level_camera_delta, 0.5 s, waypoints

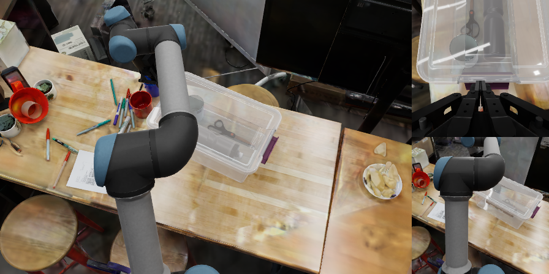R -163 1067 802, 38 90 -20, -47 0 -88, 1. Camera 1270, 0 88 48, 100 0 0

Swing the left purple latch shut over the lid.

R460588504483500467499
